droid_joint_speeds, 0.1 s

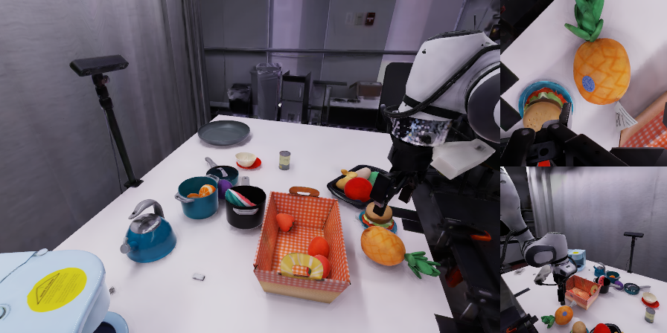R joints -38 -5 37 -162 11 160 30, 368 -17 150, 1 1 -100, 65 76 2, 88. Camera 518 512 525, 27 -81 -51, -95 -32 0

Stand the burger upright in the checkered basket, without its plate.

[-0.03, 0.02, 0.02, 0.01, -0.01, 0.00, 0.00, 0.00]
